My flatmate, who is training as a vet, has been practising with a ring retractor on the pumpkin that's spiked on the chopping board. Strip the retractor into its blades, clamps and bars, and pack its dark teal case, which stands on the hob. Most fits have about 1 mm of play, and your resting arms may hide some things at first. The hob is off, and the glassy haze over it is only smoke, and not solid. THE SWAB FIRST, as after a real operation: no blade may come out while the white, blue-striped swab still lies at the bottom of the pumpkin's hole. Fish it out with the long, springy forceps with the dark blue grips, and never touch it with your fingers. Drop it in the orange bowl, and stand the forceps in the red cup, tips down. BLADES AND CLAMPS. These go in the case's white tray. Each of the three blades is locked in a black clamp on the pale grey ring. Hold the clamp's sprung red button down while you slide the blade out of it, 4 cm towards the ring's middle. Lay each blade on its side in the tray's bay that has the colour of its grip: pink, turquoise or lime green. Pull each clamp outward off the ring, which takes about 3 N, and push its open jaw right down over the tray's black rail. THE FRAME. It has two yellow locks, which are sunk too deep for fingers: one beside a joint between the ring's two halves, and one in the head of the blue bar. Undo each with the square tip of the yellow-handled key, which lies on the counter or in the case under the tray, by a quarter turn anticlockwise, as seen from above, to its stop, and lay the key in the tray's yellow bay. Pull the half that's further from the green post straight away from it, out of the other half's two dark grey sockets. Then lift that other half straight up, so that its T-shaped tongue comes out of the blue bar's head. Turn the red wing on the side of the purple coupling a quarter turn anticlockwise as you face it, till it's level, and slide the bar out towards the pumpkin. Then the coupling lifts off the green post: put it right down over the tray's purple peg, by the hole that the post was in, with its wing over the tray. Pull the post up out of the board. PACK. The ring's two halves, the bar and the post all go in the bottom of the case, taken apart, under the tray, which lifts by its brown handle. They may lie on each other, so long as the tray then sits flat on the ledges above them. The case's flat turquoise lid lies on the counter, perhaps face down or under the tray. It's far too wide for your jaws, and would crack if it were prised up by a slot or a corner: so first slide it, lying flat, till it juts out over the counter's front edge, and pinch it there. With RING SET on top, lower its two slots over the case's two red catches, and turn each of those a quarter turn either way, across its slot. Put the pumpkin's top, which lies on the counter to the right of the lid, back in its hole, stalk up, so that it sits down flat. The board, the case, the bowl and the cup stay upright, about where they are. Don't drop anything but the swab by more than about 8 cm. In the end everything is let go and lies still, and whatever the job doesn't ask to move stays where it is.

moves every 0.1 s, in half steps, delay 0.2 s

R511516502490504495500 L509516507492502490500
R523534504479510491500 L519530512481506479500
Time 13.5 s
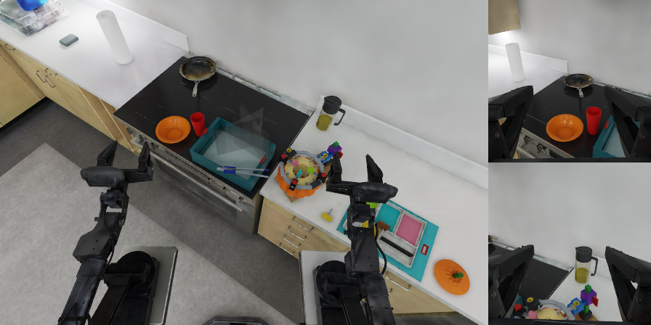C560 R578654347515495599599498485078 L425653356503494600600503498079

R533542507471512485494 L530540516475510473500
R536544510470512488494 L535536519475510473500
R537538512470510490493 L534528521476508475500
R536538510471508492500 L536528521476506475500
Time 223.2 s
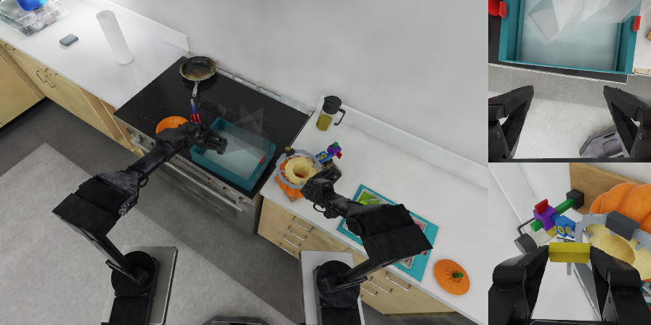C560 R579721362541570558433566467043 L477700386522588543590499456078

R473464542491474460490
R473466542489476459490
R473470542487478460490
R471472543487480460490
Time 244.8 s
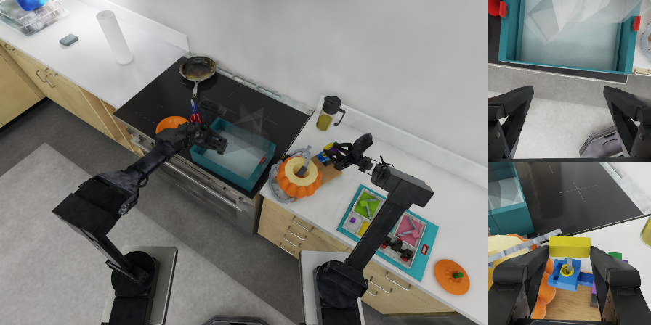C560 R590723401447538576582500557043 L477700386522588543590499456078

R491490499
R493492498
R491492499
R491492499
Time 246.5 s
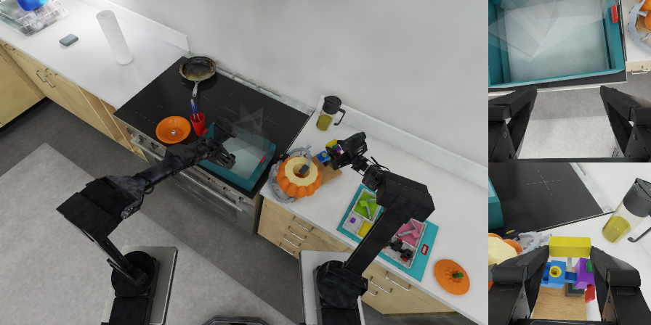C560 R590715398472544585586471543043 L487709380530582549575511435069

R526504460489516466490 L555564458517540504494
R530510454485516465490 L555564458517540504495
R528516451481514467490 L556564455517540504493
R529518448480512469490 L556564455518540502495
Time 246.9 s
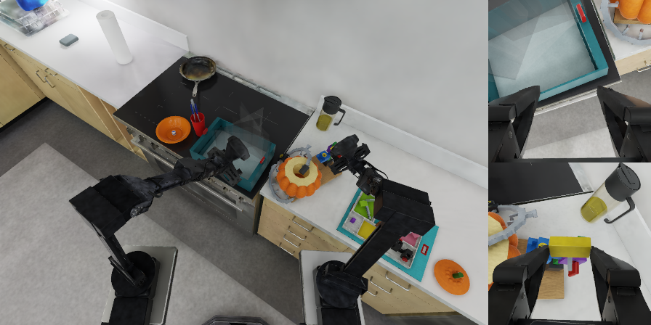C560 R593714393489551586581454537043 L496718375539578550560520422063

R522516462486508480490 L538550464511528502500
R524520457482510481490 L538548466511526500495
R531526446477510479490 L543554462513528499495
R535532433468510478490 L549562456516534498494
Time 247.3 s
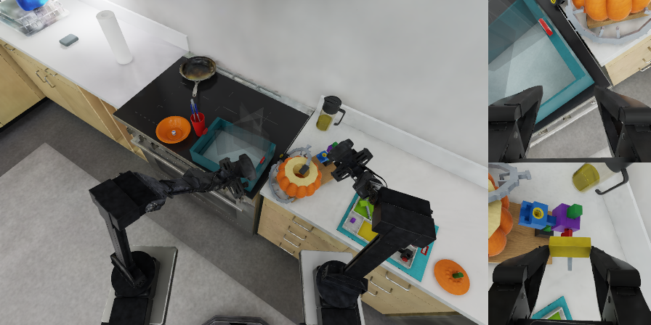C560 R598716385507560580571441538043 L506728368550572548539531413056

R539536429464512479490 L552564452516536498500
R526530451476508488490 L533544464508524499500
R527532453477506490490 L530542465508522499495
R532538443470506488490 L536546465512526498495
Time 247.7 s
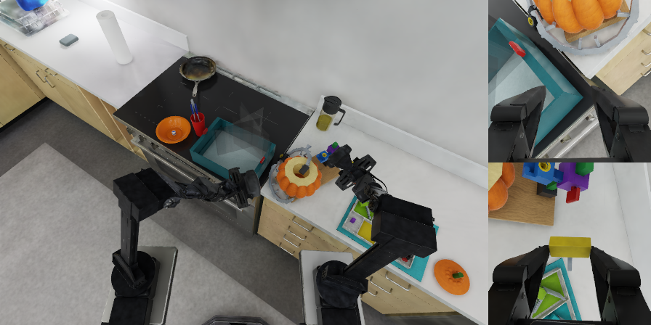C560 R603720375520570568565439544043 L514736363559567545523539411050

R531536447472506489490 L534542466509524496500
R534538444469508492490 L540544464511526494495
R540542436465510492490 L548548463514528491495
R529538448473510497490 L539536468512522493500
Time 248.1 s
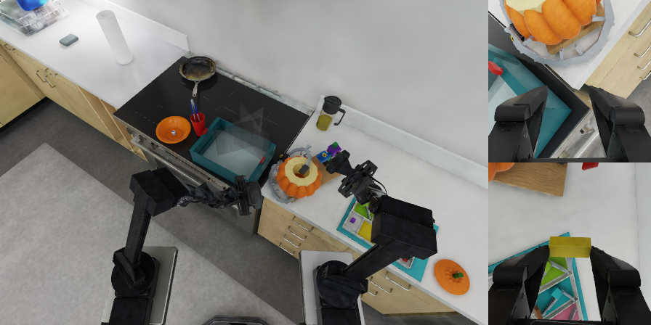C560 R607725367527578557561440552043 L519743358566563540512544411044

R530542450471510498490 L544536470512522491500
R532550443467510498490 L551544470513524489500
R529542453472510500490 L541538474509520490500
R532542454471508502490 L544534486506514493500
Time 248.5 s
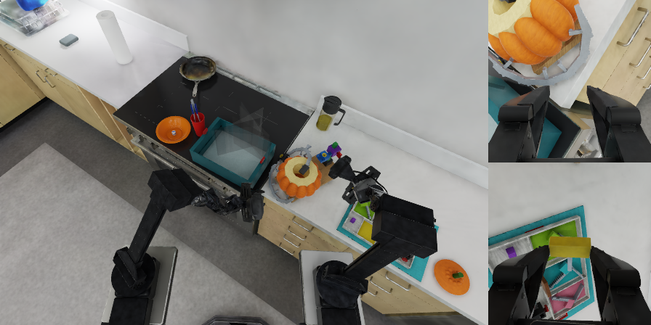C560 R611731358532585542561448559043 L526751353574557535502551414041

R538546449467510502490 L549532500505508496500
R532538460475510503490 L539526500503506497500
R533542457474510504490 L537522501
R535548452469508508490 L536522505
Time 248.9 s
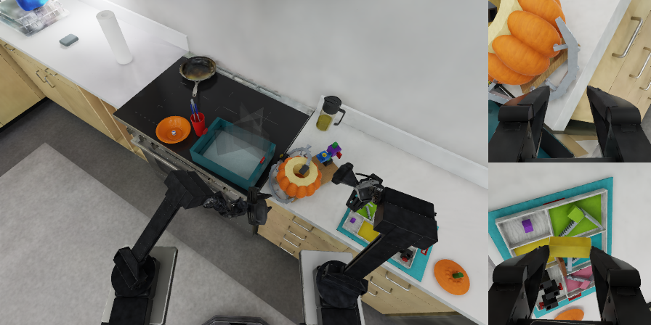C560 R616738349533591524564459565043 L533757352579552532497555416041

R529540459474508506490 L527516505
R530542456476512509490 L516510496
R532552454471512513490 L508502493
R527544460476510509490 L503500492
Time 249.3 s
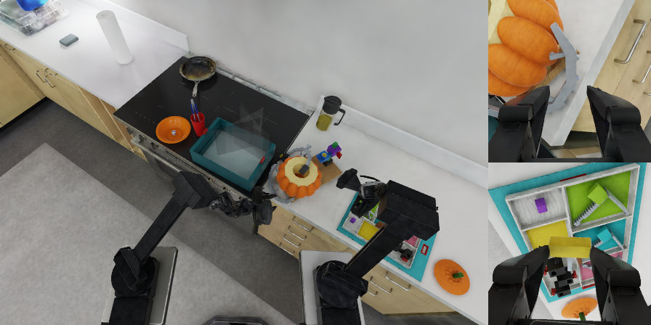C560 R620743342531595510568471567043 L538760354580552532497556417041

R527546460478510510490 L503500492
R526548462479508512490 L503500492
R526550460479510512490 L502500495
R521536471485510510490
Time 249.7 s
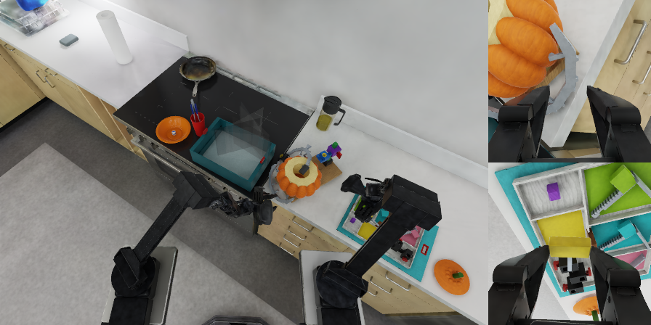C560 R624751335524597495572486567043 L538760354580552531496556417041

R514534482489506506490
R511534489493504503490
R510536492
R510530492
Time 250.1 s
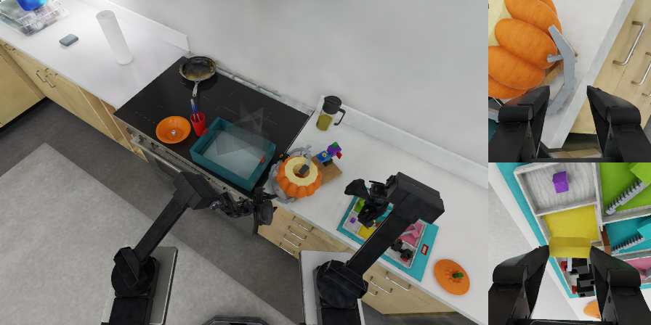C560 R626757331518597486576495565043 L539760354580552531497555417041

R510526492
R510526492496502501490
R510526492
R510524492
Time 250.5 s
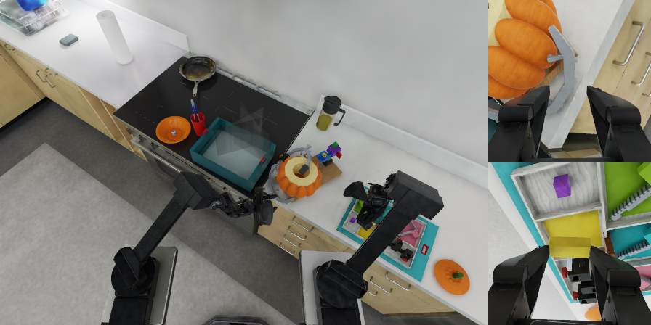C560 R626761331518597485576496565043 L539760354580552531497555417041

R510520492
R511514494
R508512493
R509510495
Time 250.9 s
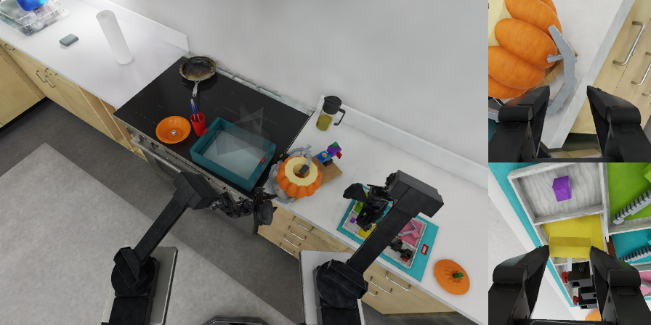C560 R626763330517597484576497565043 L539760354580552531497555417041

R509508495
R506508493
R506508493
R506506498
R503504497
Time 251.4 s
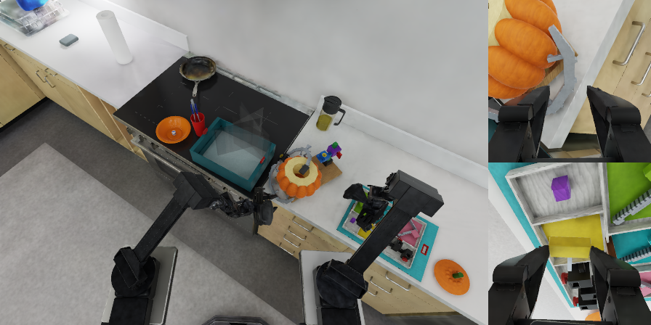C560 R627764330517597484576497565043 L539760354580552531497555417041

R502500499
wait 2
R501514497498502501490 L516508503
R502524499 L528516506502500499500
R501524497 L535516508
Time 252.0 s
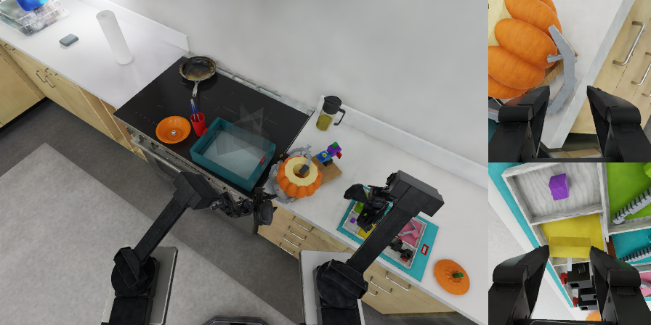C560 R627765330517597483576498565043 L539761354580552531496555417041

R502520499 L531514509504500499493
R502516499 L528510511504500499493
R503512501 L521510511
R503510501 L521506509
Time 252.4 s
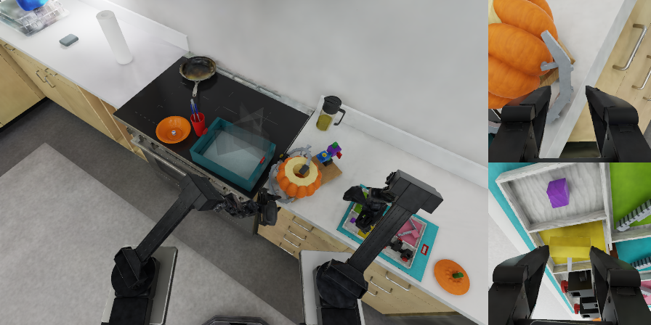C560 R628769329517597482577499564043 L543764354580552531497555417036

R503510501 L519506510
R502510499 L518506508
R502510499 L518504508
R502508499 L515500507
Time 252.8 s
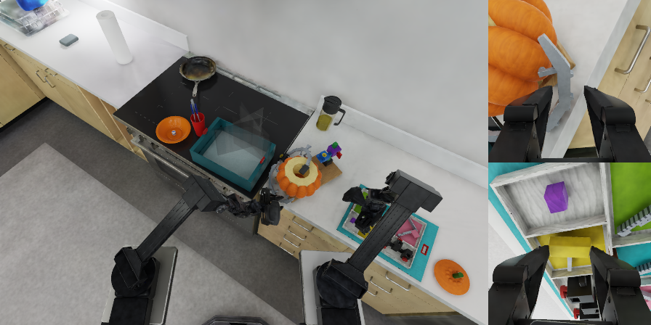C560 R628771329517597482577498564043 L546766355580551531497556417034

L511498507
L506498504
L506496504
L506496504
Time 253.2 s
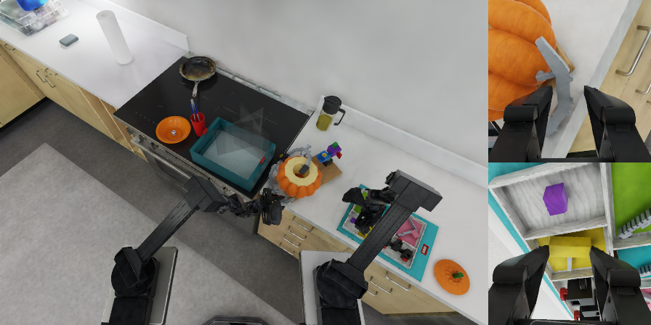C560 R628772329517597482577498564043 L548767356580551531496556417034

L506496504
L505496502
hold
hold
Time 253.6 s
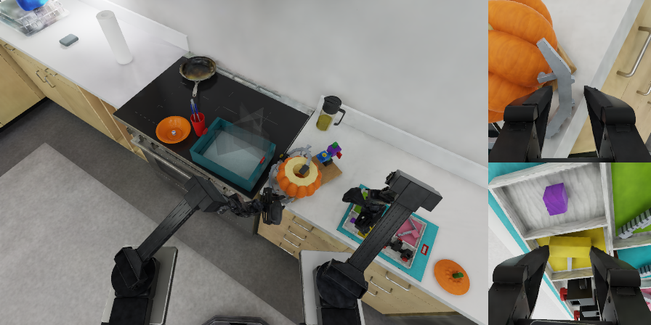C560 R628772329517597482577498564043 L548766356580551532497556418034

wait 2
R500502500500500500514 L500500500500500500486
R500502500500500500509 L501498502500500500486
R500502500500500500507 L501498502500500500472
L501498502500500500479
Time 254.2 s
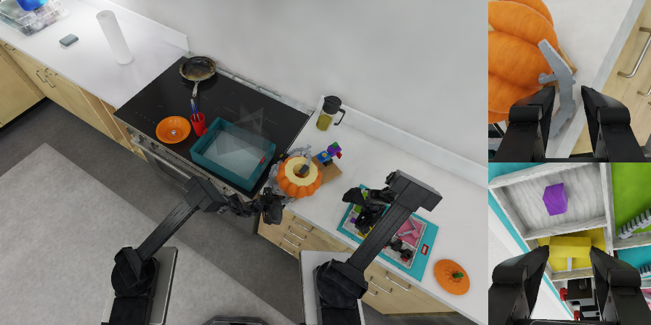C560 R628772329517597482577498564048 L548766356580551532497557418025

L501498502500500500488
L501498502502500499488
L501498502502500499488
R500470500 L492486497
R500442500 L483476494
R497402503500504496500 L479448491
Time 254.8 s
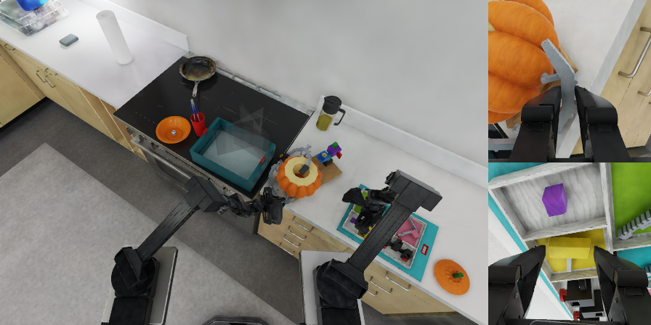C560 R628772329517597482577498564052 L548766357580551532497557418014

R492382501502506493500 L480418493
R477378517500504489500 L485396493
R460384536501500487500 L484390491
R439402560501494487500 L480388493501500504490
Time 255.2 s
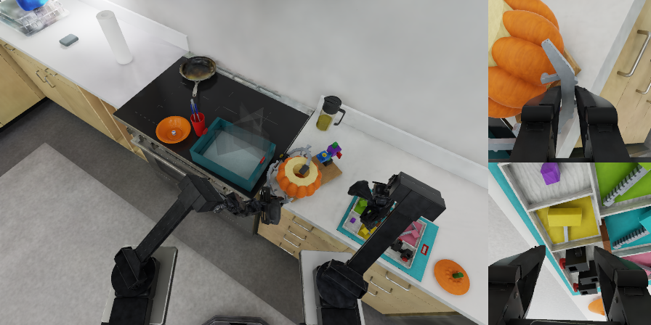C560 R629756330520597483579495560052 L545759355580551532496557418014

R430416574501488487500 L479384491505502509490
R434440574500486489504 L481408496510502515490
R445454574503488490500 L485438499512504521490
R450462570503490492500 L484458502512504525490
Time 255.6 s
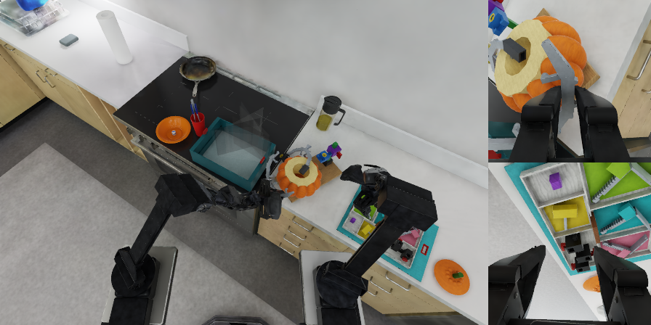C560 R620740340527595484577488562052 L543740354578553532494559419014

R467472549502492495500 L487470501509502518490
R463476550503490497500 L484472508507500519490
R460476558504492494500 L482474513508502521490
R450476570504490494500 L478470521509502524490
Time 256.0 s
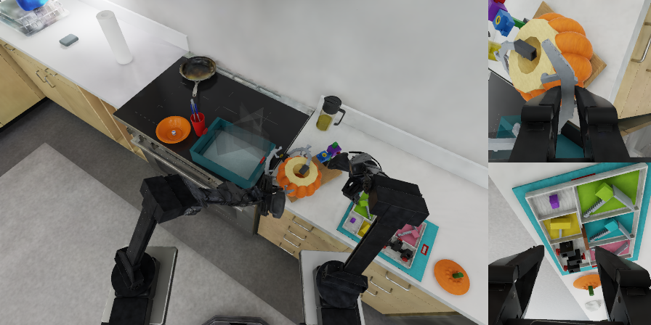C560 R612735349532594485574486566055 L541735354572561534484562423014

R460486552503490497500 L486472520508500516490
R459488550503492497500 L481474524506498515490
R456488558503494497500 L473476531505498519490
R445486570504492494500 L464472541505498524490
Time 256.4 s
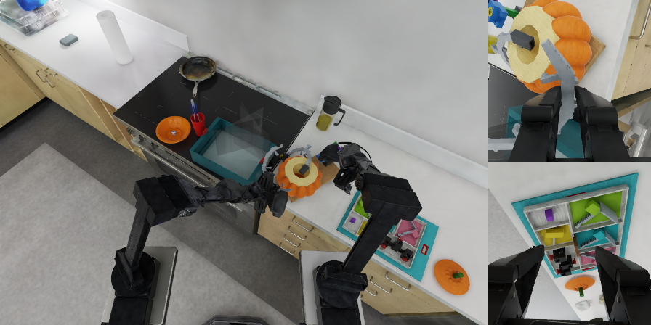C560 R606732358535593489570482569055 L537734355563569535474562426014

R457490551503492497500 L472476534505498518490
R457490551505492496500 L469478537503496518490
R456488559505494496500 L463480542502498521490
R445488570505494496500 L452480548503498525490
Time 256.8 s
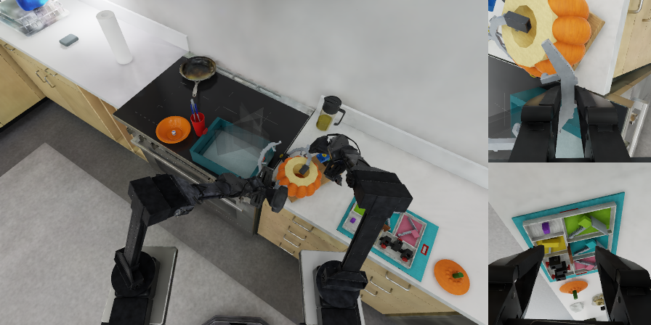C560 R599730367537592491568480571055 L533733359553577536465558427014

R455490551506494498500 L464480539501496515490
R457492551506494498505 L463482542499496515490
R454492560507496497505 L456484547497496520490
R443490571509496496500 L444488556495494526490
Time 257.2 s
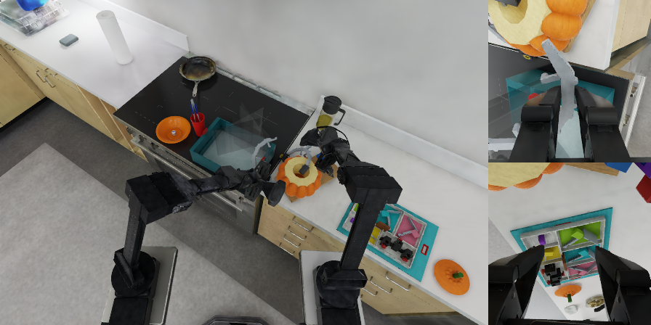C560 R592729376539592494565477572056 L525733365541584535456552427014

R453492552507496497500 L456492542496494517490
R455490551508496499500 L454500541491494516490
R454490560510498498500 L445508547488496519490
R447488569512498498500 L432510558486494525490
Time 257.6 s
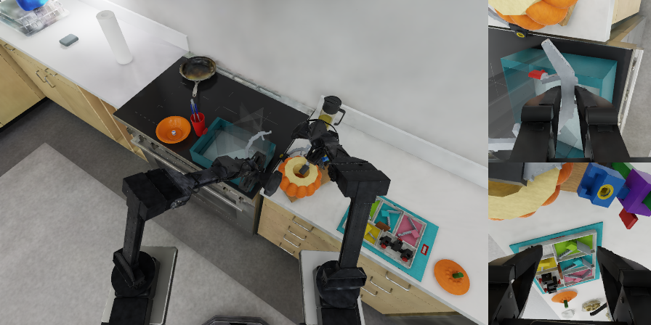C560 R585729386541591498564473572059 L518731372529589534452544425014

R453490550508496499500 L447508546489494517490
R453490550508496499500 L448508543489494515490
R452490559513500499500 L444510545487496516490
R443488569515500499500 L433512553483496517490
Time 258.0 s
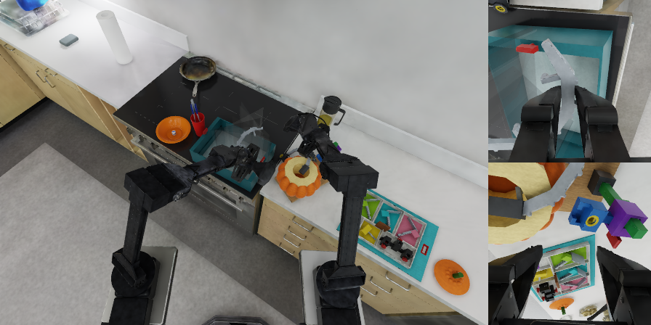C560 R578728394541591502564470571059 L509732379518594528448533421014

R452488553511498500500 L446508544487496511490
R454494554513498499500 L446510544485494510490
R455498562515500501500 L444512545483496511490
R452502570518500502500 L436512552481496512490
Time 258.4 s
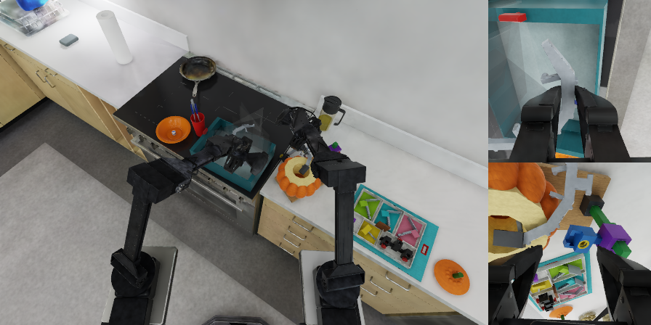C560 R572729404542591506564465568059 L500734387509598520447522418014

R458496552513500501500 L445508542486496508490
R483516534509498501500 L445508542487496505490
R505536524506498500500 L444508545486498503490
R517544521506500500500 L442510545484498502490
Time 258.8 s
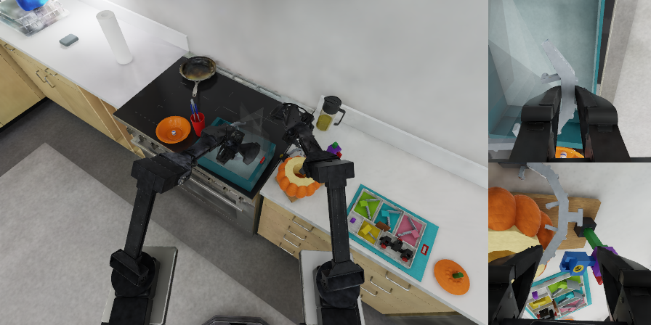C560 R567731412542590511565462565059 L492736393503599511447511416014

R518534519507500502500 L445508542486496503490
R512512515 L457514533490496502490
R504496511 L472520521494500500490
R497490508 L480520516495500498490
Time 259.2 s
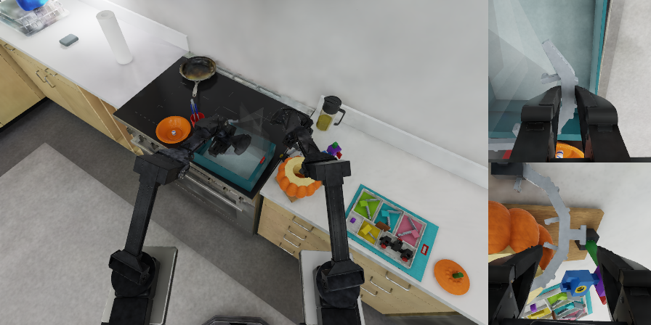C560 R568740414541590512565461566059 L483738401501600503447503415014

R494488507 L483518513
R494488507 L482512513
R494488507 L482510513497500499490
R496488506 L485508512
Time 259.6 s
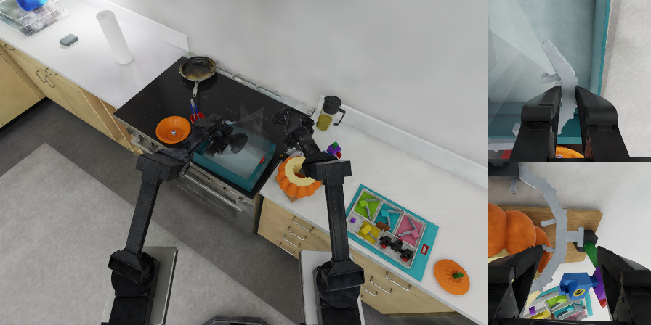C560 R569741415541590513565461565059 L480742403501600500447500415014

R498488505 L485508512497498499490
R498490505 L485508512
R498490505 L486504509
R498490505 L489502506
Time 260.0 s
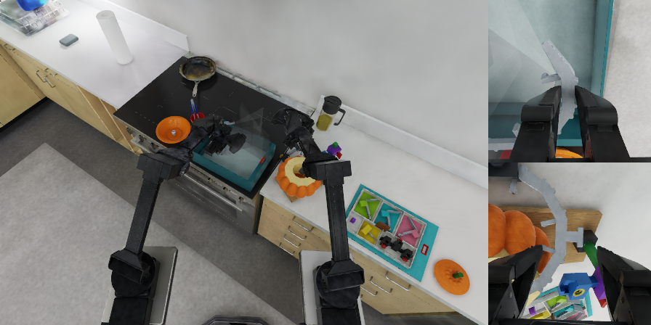C560 R569741415541590513565461565059 L478744405501600498447499415014

R497490503 L491496505
R499492503 L493496505
R498494501 L493496505
R498496501 L493496505
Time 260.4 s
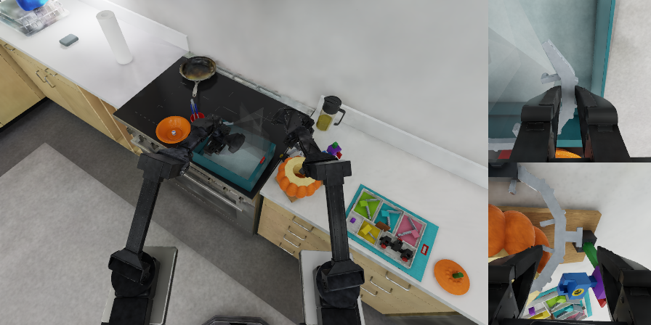C560 R569740415541590514565460565059 L477745405501600498447499415014

L494498502
L496498501
hold
hold
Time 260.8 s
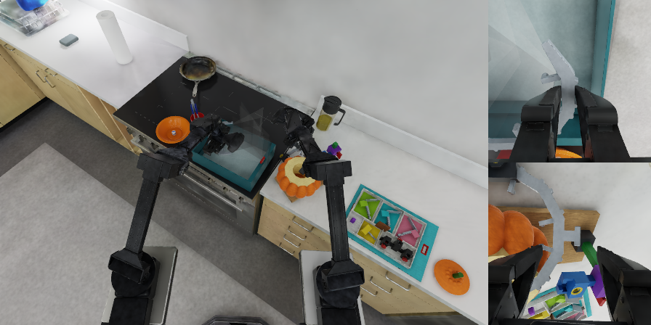C560 R569739416541590514565460564059 L477745406502600498447499415014

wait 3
R506516498499500498493 L498526501498500501490
R512534498500502496493 L497552499
R516546498500502496493 L497572499
R521560492 L496578500
R518554487495500498500 L496552500
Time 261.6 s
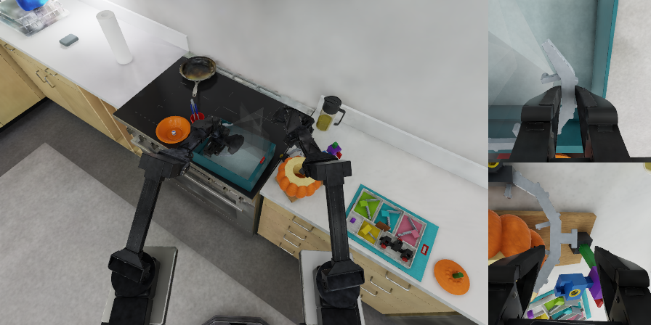C560 R569739417542589517565458563053 L477750406501600497447498415014

R520552486493502498500 L496546501
R523550487493502498500 L499544503
R525552486493502498500 L498548501
R522540491 L497532499
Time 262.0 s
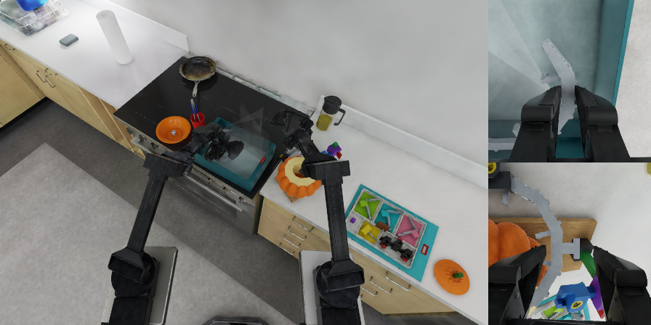C560 R570744418542589518564457563051 L476760406501600497447498415014

R517532489495504498500 L498526501
R515528488493504498500 L498524501
R513524489 L498526501
R512522491 L498524501
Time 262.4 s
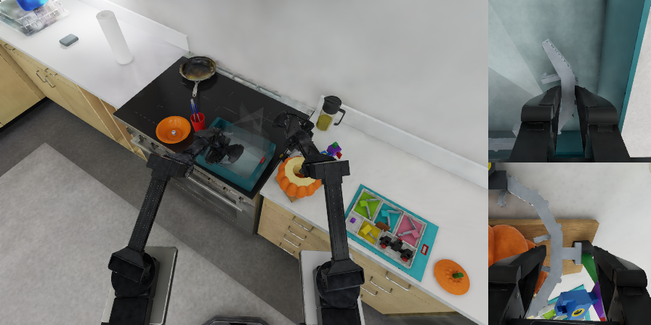C560 R571747418543589518564457563051 L476765406501600497447498415014

R510520492 L498520501
R511516494 L498520501
R507510495 L498520501
R504504499 L498516501
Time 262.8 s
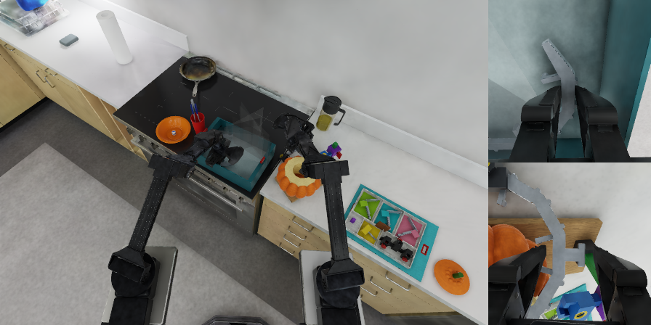C560 R572749417543589516565457563051 L476769405501600497447498415014

L498510501
L498506501
L497504499
hold
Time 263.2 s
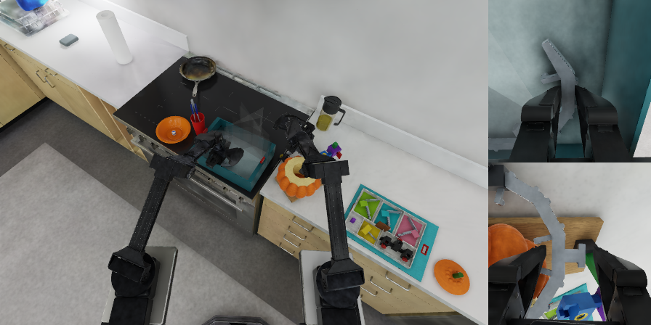C560 R573750416543589515565458563051 L476771405501600497447498415014

hold
hold
L497502499
L497502499
L497502499
hold
hold
L499502498
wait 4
R499500498500500500460 L499502498499500498514
R500500500501498502460 L499502498499500498513
R500500500500498500462 L500500500500500500511
R501500497500500500465
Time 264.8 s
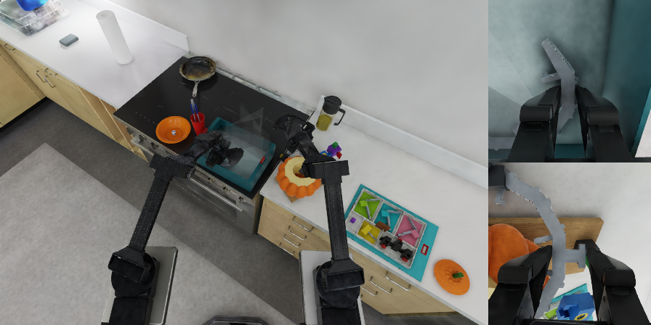C560 R573750416543589515565458563037 L476771406502600497447498415020

R502500499502500499465
R501500497500500500465
hold
R499490503 L501470497
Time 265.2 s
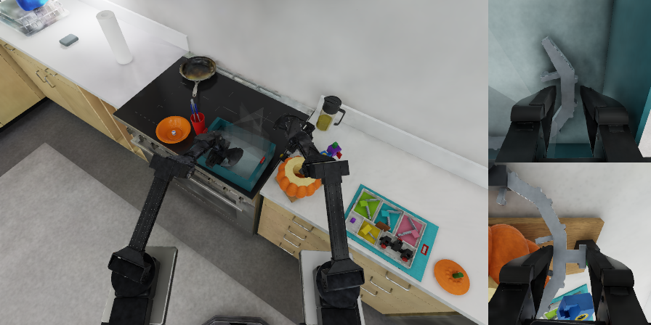C560 R573750416543589515565458564036 L476771406502600497447498415026

R495482504 L502440499
R494474507 L500414500
R495476508 L499428503
R492452512 L499410503499498498500
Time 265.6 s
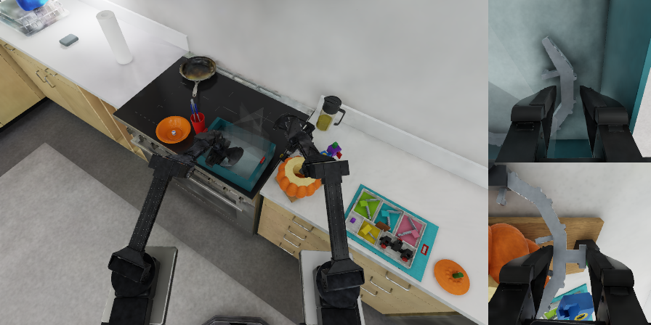C560 R573749416543589515565458564036 L476768405501600497446498416026

R490428514 L497386503500496496500
R489404515 L494378500500488483500
R487388516507500502490 L487396494498480471500
R486386514507500502490 L479428491495476465509
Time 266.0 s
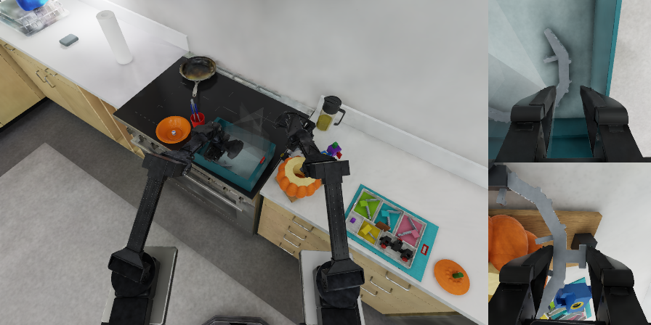C560 R573746416543589512565460565036 L476757404501600495447496415026

R483386513510500503490 L477446491498474467509
R483412511508500503490 L488458496501480474505
R479410512516502509490 L492462495500482478505
R476404511523504515490 L495462491500482477505
